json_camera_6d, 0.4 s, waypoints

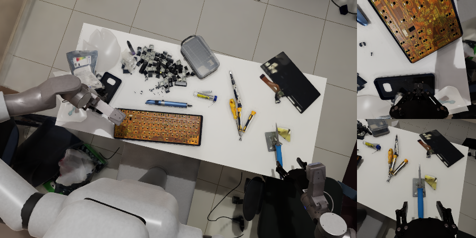R 402 160 898, -11 -59 80, 99 -17 1, 69. L -307 -65 997, 0 9 100, -58 81 -7, 2. Camera 1024, -1 -9 -100
{"right": {"position": [0.402, 0.160, 0.898], "rotation": [-0.129, -0.786, -0.604, 0.986, -0.169, 0.009], "gripper": 0.069}, "left": {"position": [-0.307, -0.065, 0.997], "rotation": [0.816, 0.575, -0.054, -0.577, 0.814, -0.069], "gripper": 0.002}}

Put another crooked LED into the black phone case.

{"right": {"position": [0.402, 0.160, 0.898], "rotation": [-0.132, -0.784, -0.607, 0.986, -0.168, 0.002], "gripper": 0.070}, "left": {"position": [-0.324, -0.069, 1.006], "rotation": [0.821, 0.568, -0.057, -0.570, 0.818, -0.070], "gripper": 0.001}}
